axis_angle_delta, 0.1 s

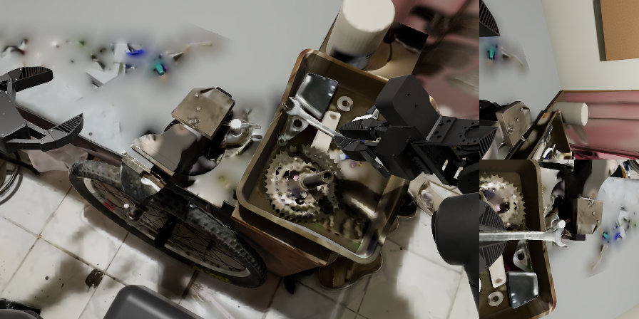R 528 -153 958, 13 61 -78, 99 -12 7, 11. L 388 288 963, 87 -38 -33, -42 -91 -6, 94. Camera 233 -100 1569, 28 13 -95, 46 -89 1

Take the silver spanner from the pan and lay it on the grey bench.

right position: 0.0 0.0 0.0; rotation: -0.13 0.99 -0.03 0.1; gripper: 0.0
left position: 1.6 -3.0 0.8; rotation: 0.29 0.21 -0.94 8.1; gripper: 8.8
